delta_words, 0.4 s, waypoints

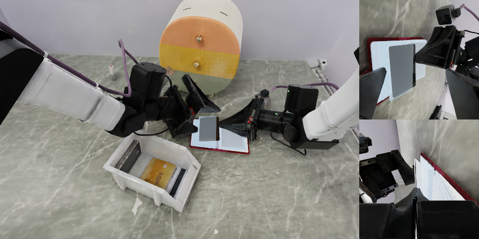R 133 466 404, -86 26 44, 25 96 -6, 0. L 75 441 397, 78 41 47, 49 -87 -3, 91. Camera 501, 2 75 66, 100 -3 0

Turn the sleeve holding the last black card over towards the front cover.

R left 1 down 2 near 1 tipaway 0 close 1 L right 10 down 2 tipaway 1 cw 1 tipright 1 open 1
